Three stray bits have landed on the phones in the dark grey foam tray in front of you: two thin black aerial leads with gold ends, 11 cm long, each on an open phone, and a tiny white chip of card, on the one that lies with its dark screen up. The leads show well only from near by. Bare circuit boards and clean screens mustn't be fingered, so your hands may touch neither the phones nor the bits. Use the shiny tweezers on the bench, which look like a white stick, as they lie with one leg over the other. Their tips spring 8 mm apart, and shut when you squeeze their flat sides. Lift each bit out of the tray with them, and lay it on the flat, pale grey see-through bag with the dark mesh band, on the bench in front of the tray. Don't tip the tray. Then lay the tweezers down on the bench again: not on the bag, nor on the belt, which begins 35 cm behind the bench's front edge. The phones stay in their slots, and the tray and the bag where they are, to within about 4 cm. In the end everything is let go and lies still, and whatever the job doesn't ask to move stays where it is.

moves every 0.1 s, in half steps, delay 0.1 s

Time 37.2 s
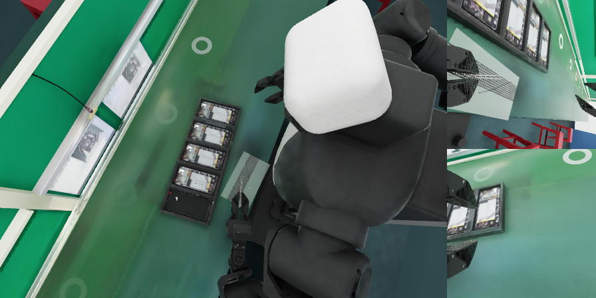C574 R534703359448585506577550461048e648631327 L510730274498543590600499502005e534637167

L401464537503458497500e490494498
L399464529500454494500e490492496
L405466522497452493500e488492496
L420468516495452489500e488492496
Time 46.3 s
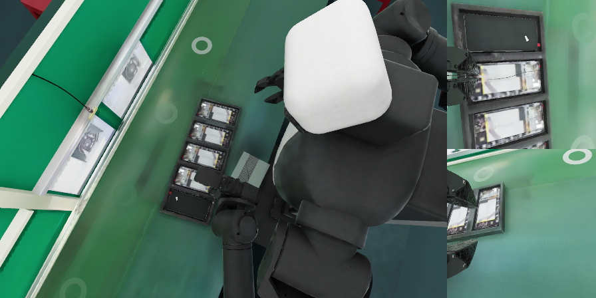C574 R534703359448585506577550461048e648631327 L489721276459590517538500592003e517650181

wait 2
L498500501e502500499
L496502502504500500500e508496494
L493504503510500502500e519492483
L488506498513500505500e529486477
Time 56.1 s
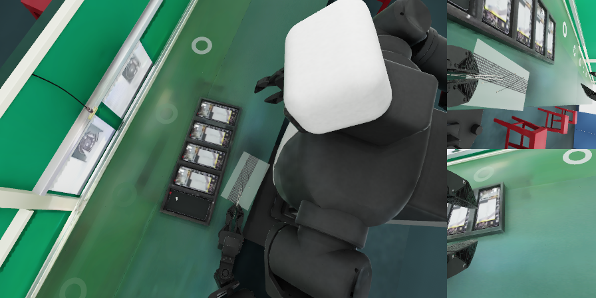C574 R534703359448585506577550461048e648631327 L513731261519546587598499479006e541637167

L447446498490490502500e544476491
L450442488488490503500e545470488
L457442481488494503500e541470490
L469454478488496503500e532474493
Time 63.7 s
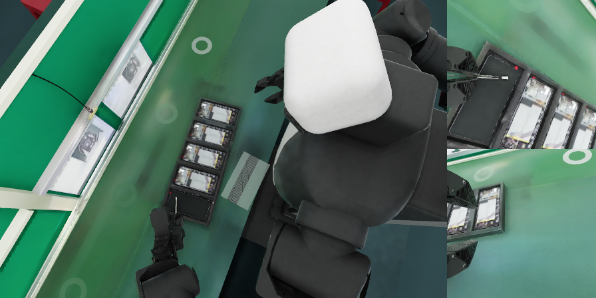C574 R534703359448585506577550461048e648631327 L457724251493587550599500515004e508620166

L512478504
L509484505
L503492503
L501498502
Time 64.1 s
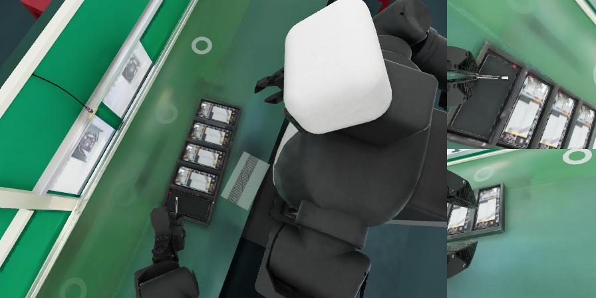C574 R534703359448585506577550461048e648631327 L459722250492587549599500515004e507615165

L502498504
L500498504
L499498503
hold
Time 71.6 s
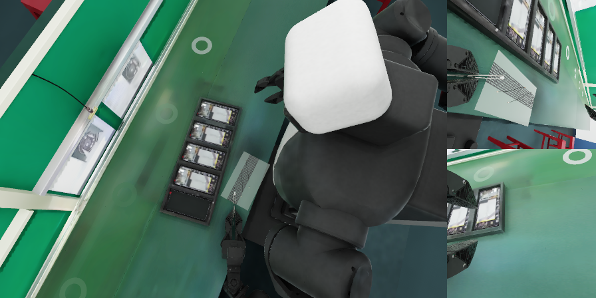C574 R534703359448585506577550461048e648631327 L512736255504544590600500496005e557644175

L497478499
L497480497
L497488497
L497496497
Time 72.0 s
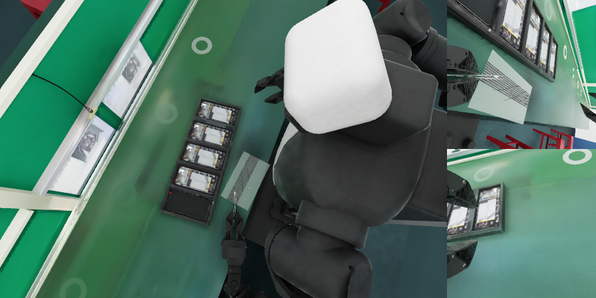C574 R534703359448585506577550461048e648631327 L512733255504544590600500496005e557642174

hold
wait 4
L492504482e494502500
L472508442e480508499
L453510411e468514500
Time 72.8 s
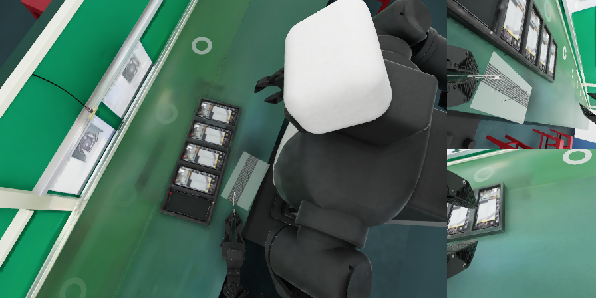C574 R534703359448585506577550461048e648631327 L508733248504543590600499496005e555643173

L453508422e470512501
L474506463e486506502
L492502492
hold
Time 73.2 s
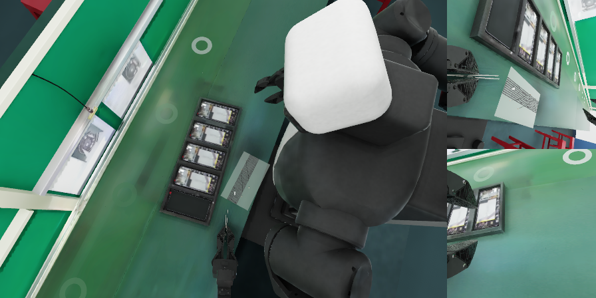C574 R534703359448585506577550461048e648631327 L504734240503544590600500497005e552644173

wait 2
L500504500
L500506500
L503508501
L503510503
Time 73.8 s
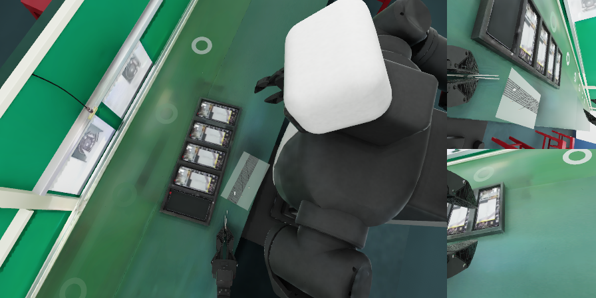C574 R534703359448585506577550461048e648631327 L503735240503544590600500497005e552645174

L503510501
L503510501
L503510501
L503510503
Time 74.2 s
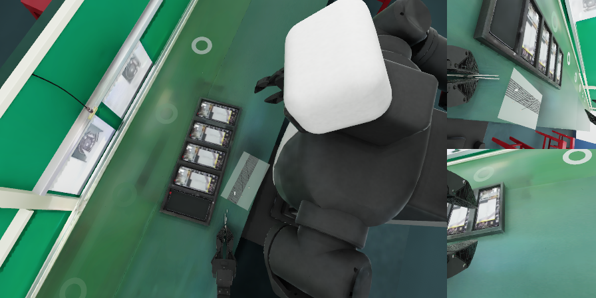C574 R534703359448585506577550461048e648631327 L503737240503544590600500497005e552646175

L503506503
L503504501
hold
L503502501
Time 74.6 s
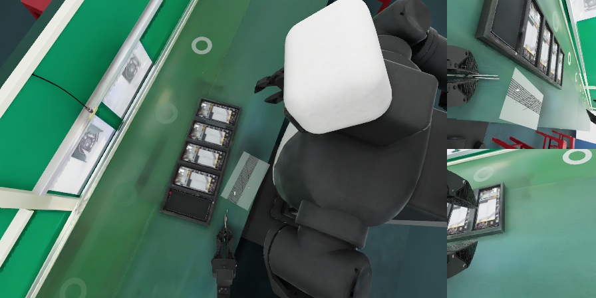C574 R534703359448585506577550461048e648631327 L503737240503544590600500497005e551647175

L503502503
L503502503
L503500501
hold
L502500499500500500522
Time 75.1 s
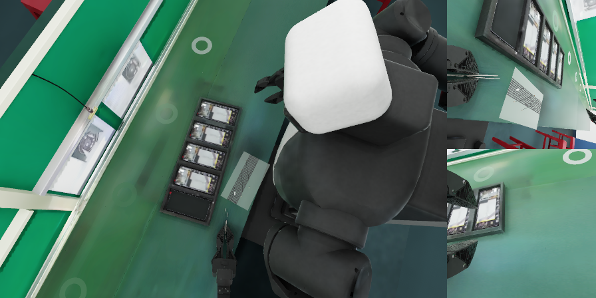C574 R534703359448585506577550461048e648631327 L503737240503544590600500497008e551647175

L502500499500500500522
L500500500500500500516
L500500500500500500506
hold
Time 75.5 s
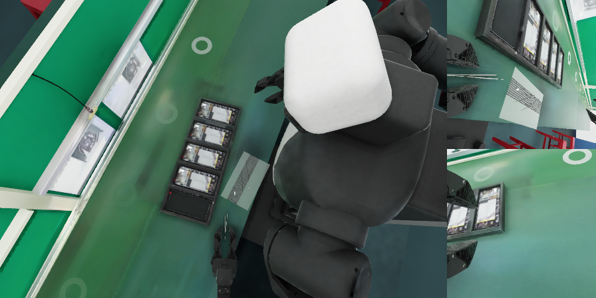C574 R534703359448585506577550461048e648631327 L504737240503544590600500496026e551647175

hold
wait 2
L501488497500500500522
L500476494500500500522
L496470491500500500516
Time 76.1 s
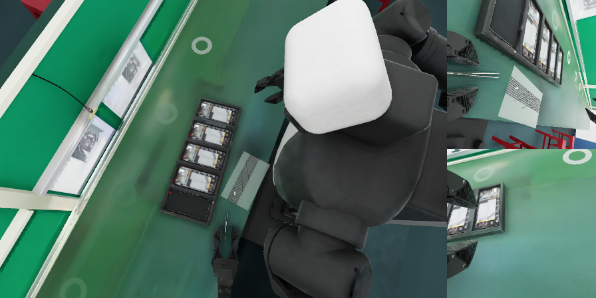C574 R534703359448585506577550461048e648631327 L504735240504544590600500496043e552645174

L496472491500500500506
L497472493
L497470493
L497470493
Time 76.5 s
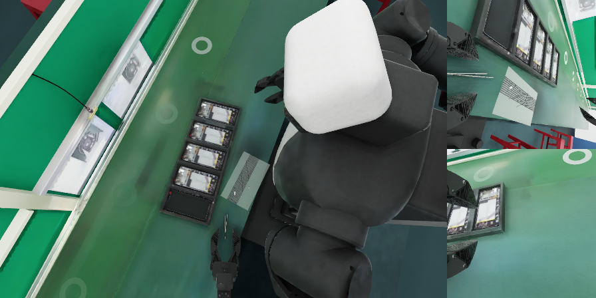C574 R534703359448585506577550461048e648631327 L504730239504543590600499496048e553641171

L498482494
L498494496
hold
L497498499
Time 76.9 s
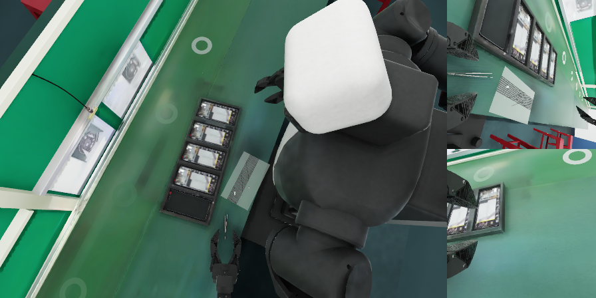C574 R534703359448585506577550461048e648631327 L504728238504544590600499496048e553638170

L497498499
L496498500
hold
hold
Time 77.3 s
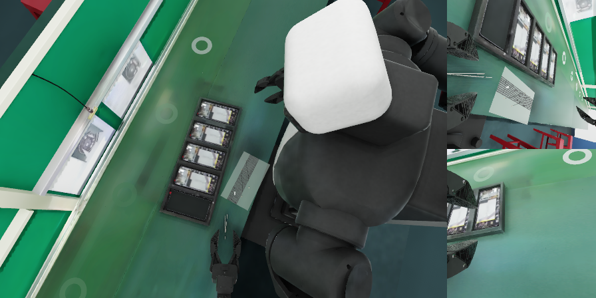C574 R534703359448585506577550461048e648631327 L504727238504544590600499496048e553638170

hold
hold
hold
hold
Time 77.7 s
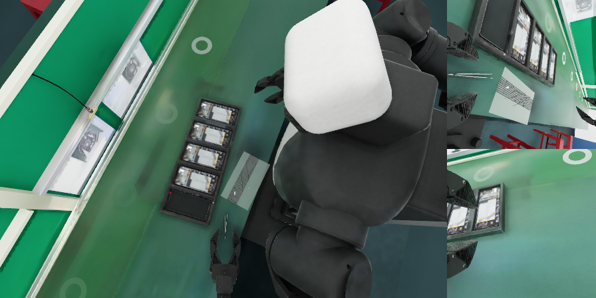C574 R534703359448585506577550461048e648631327 L504727238504544590600500496048e553638169

hold
hold
hold
hold
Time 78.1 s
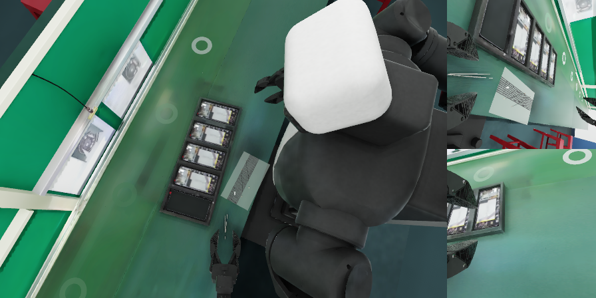C574 R534703359448585506577550461048e648631327 L504727238504544590600500496048e553638169

done
